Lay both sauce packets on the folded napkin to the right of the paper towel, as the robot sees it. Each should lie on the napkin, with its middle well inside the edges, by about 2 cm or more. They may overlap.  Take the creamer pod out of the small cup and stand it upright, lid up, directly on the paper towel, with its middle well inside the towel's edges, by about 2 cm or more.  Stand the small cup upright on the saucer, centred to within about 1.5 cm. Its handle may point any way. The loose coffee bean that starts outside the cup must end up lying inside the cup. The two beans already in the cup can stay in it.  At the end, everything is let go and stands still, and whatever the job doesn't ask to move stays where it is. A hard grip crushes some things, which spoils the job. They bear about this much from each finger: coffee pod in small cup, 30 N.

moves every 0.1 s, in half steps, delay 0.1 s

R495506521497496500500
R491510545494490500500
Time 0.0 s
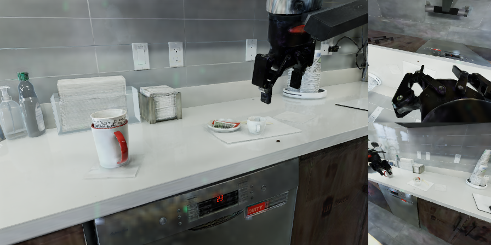C518 R551529373507595529416521451088e601431254

R486516572492484500500
R481522593489480500500
R481524599487480498500
R479526603487480498500
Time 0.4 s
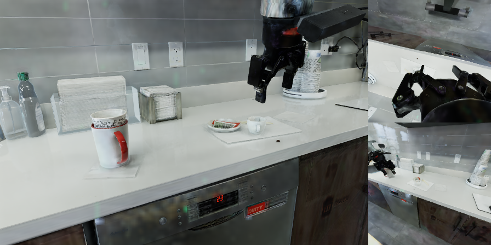C518 R549530380505596527419519445088e598429263

R477526606487478498500
R475526607486478500500
R477520583489482500500
R474522583487482501500
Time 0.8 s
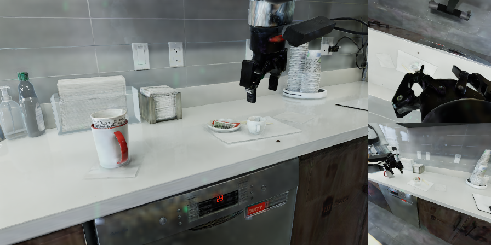C518 R547533394504598522425517437088e593427279

R474522583487480501500
R473520590487478501500
R479516573487484501500
R477518575486484500500
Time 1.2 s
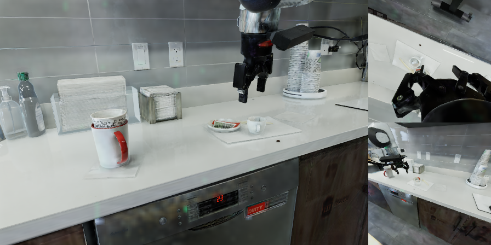C518 R544536406502598518430514430088e588428292

R476520579486482500500
R474520589484478501500
R480518572487484501500
R483520577486484500500
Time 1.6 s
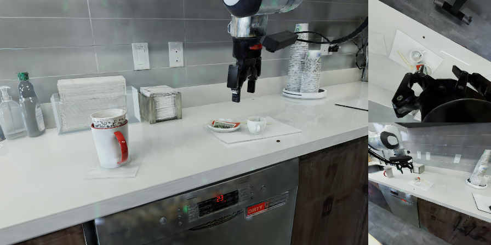C518 R542538416501599514436511424088e584432304

R481522582486482500500
R480522592484478501500
R481518576487482501500
R481522579487482501500
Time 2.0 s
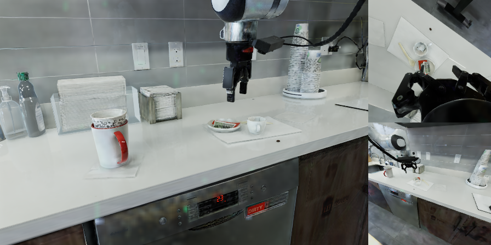C518 R540541427500600509443508418088e580437315

R479524582484482501500
R476522584484480501500
R477528580486484503500
R479534570490488504500
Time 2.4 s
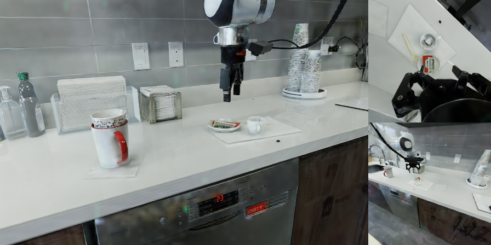C518 R538544438501600504450504413088e577444326

R479534556493492504500
R482530545493492504500
R485518528493494504500
R488514520493496504500
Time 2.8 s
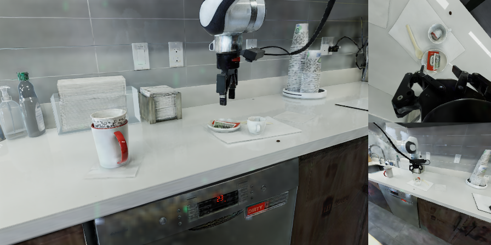C518 R536549446501600502453502412088e574452335

R490512515496496504500
R491512511496498504500
R490514510496498504500
R493516510496498504500
